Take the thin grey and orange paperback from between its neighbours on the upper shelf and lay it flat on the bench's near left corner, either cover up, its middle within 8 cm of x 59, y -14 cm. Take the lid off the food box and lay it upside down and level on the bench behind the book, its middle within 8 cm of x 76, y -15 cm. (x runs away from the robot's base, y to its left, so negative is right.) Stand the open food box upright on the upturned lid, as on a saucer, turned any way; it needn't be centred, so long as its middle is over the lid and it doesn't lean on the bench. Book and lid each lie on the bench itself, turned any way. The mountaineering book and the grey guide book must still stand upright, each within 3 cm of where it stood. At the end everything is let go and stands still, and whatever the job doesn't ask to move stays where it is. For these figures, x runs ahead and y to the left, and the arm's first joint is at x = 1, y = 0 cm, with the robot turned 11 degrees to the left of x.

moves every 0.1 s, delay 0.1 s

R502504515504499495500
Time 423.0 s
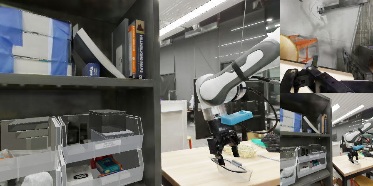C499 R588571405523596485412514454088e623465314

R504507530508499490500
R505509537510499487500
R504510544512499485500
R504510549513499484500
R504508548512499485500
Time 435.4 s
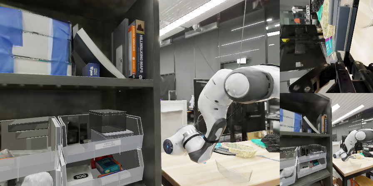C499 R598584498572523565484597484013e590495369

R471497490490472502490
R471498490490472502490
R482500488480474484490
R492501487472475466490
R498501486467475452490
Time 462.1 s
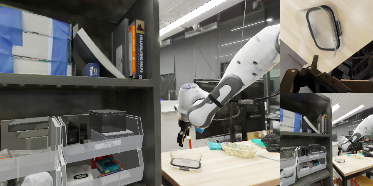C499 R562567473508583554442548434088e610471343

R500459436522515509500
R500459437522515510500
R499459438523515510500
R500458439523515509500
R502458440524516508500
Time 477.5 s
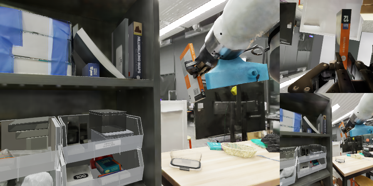C499 R549488386501529596401516496015e654488269

R509519534494503490490
R511521539494504489490
R508516532495503491490
R508516534496503491490
R509516535496502490490
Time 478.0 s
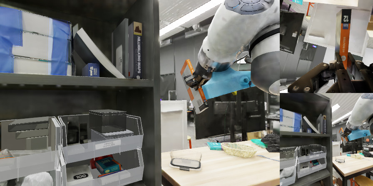C499 R554498397510539592404527499015e648482273

R510518540495502489490
R507512533497501491490
R506514534497500490490
R505516534498499489490
R507520538497498488490
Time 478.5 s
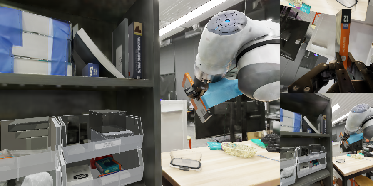C499 R559508408518544588408538500015e643478278

R504514531498498490490
R505518531498497490490
R506522530499496488490
R509527532499496487490
R507521526499496490490
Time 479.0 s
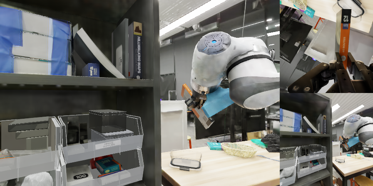C499 R563516416523546586413549497015e638474283

R507525525499495489490
R508527524499494488490
R510533526499493486490
R508526521500494489490
R508528520499492489490
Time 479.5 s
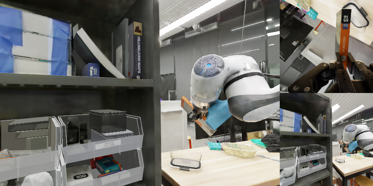C499 R567527424527546585421561492015e633471288

R508530519500491488490
R511536520499490487490
R509530517499492489490
R509532517499492489490
R508533518500491489490
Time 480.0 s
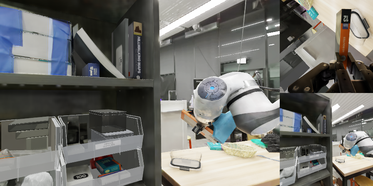C499 R572540430527544586433572484015e628469293

R509539519499490488490
R507533516499492491490
R507535516499493491490
R507536517499492491490
R508541518499491489490
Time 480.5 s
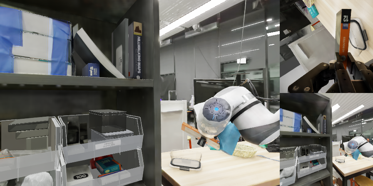C499 R576553436527541587448583477015e623467302

R506535515499492492490
R507537515498492492490
R507538516498492491490
R508541518498491490490
R506534516498493492490
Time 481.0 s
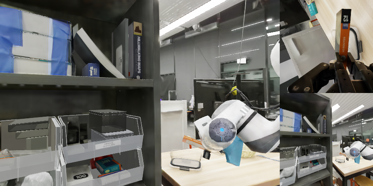C499 R581565441525539588462588471015e619465311

R506535518499493492490
R506535520499492491490
R508539523499491489490
R506533519499493492490
R505536519499494493490
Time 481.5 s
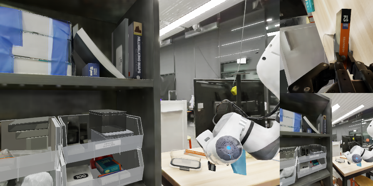C499 R585579446523539589479592466015e615466324

R504539518500494493490
R504542518500493492490
R503548515500495495490
R500551512500496498490
R497540509
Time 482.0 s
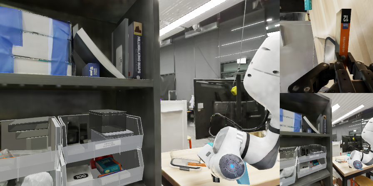C499 R589592450523537590492593464015e610469338

R495531507
R494523506501498503490
R494518505501498503490
R494517504501498503490
R494512503501498503490
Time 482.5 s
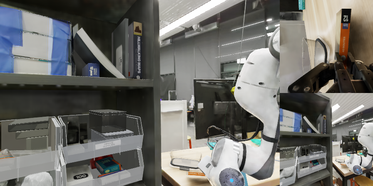C499 R589603451523538590493592463015e607474348

R494508502501498503490
R493504502502498503490
R493502502502498503490
R493508501493498505518
R493513500485498507518
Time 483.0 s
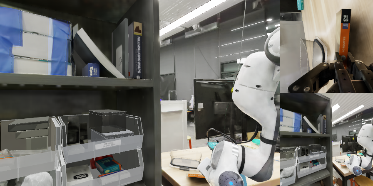C499 R589605452523538590493592463015e606475350

R493515494482498507518
R496510489485498504511
R497504480490499502500
R495501473493500501500
R495479469496500501500
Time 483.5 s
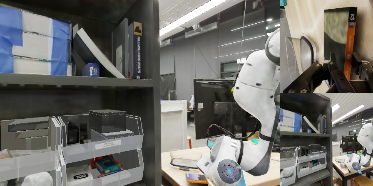C499 R587610450519552583489586450034e608474349

R494456466497499500500
R494434465498499500540
R496420463498499500540
R499439468499498501540
R501463473499498501540
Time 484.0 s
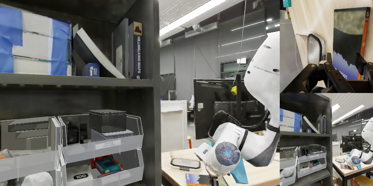C499 R584594444520553582488584448050e612468335

R503487477498499500534
R503501482497500500525
R501505486497499500516
R500505488497499500508
R499502490
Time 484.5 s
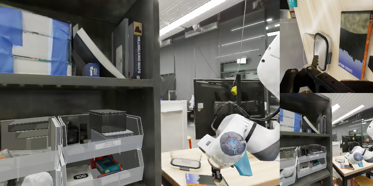C499 R585587440519553583488585448088e615466324

R500499494
R499498497
R499498499
hold
hold
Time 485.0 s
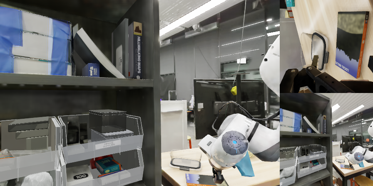C499 R585587438518554582488584447088e616466323

hold
hold
hold
hold
hold
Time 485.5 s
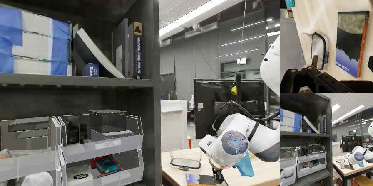C499 R585587438518554582488584447088e616466322

hold
hold
hold
hold
hold
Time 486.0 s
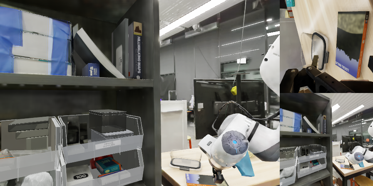C499 R585587438518554582488584447088e616466322

hold
hold
hold
hold
hold
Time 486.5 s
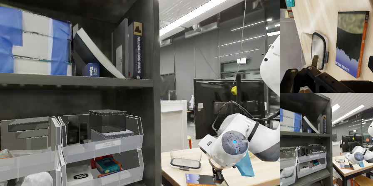C499 R585587438518554582488584447088e616466322

done
